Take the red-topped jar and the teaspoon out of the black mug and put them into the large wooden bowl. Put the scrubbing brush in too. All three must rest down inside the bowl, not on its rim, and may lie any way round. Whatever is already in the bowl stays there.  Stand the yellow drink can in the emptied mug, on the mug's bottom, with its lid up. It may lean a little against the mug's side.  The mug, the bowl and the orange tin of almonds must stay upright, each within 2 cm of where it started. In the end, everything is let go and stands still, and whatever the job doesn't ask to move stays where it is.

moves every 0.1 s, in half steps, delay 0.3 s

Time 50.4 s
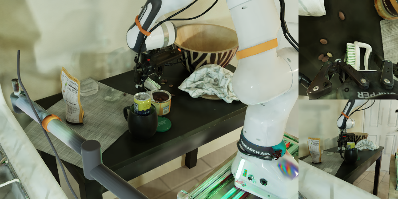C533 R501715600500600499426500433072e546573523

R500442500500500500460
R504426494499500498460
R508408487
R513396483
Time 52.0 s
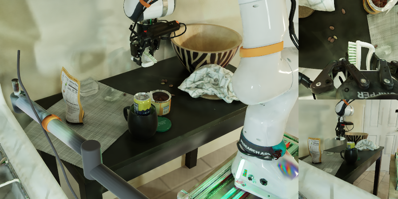C533 R497687603497600501426498433061e552562514

R509488488
R504492492
hold
hold
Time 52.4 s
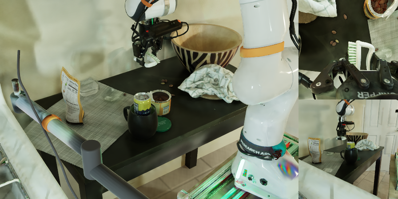C533 R501686601500600500426500433061e553561513

R499504503
R498504505
R498504505
R498504505
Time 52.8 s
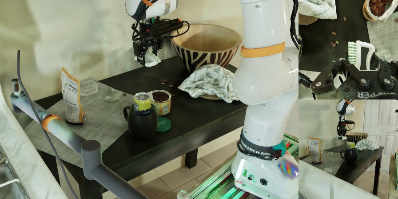C533 R501685600500600500426500433061e554560511

R498504505
R498504505
R498504505
R498504505
R498504505
R498502505
R496502506
R496500506
R496500506
R496500506
R498500505
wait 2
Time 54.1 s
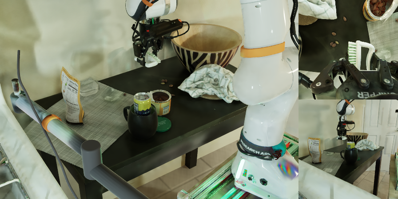C533 R501685600500600499426500433061e553560512

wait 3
R515490514500504500490
R531480527499508498490
R564458556499516496490
R592442576496522495490
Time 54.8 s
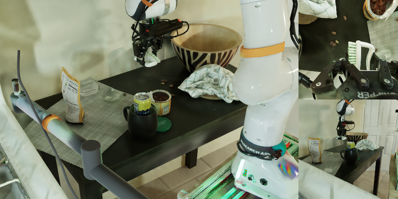C533 R501685601500600500426500433061e553560512

R615428591494526494490
R624422599491528493490
R615428593489526493490
R605440588489524493490
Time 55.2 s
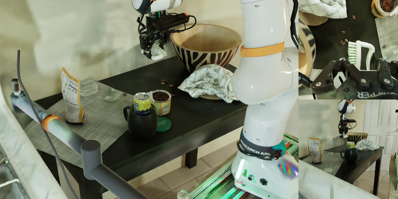C533 R510680610501600501421501439061e556560514

R574462567490518495490
R551478550492514496490
R547496549490514497490
R555508555490516497490
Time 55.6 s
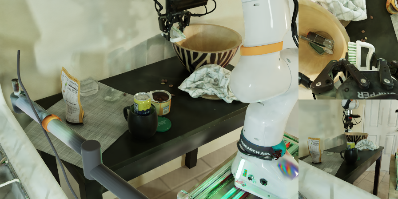C533 R529669626504600499413503451061e560562518

R576540571490522497490
R592570587490526497490
R596602592490530497490
R591622591489532498490
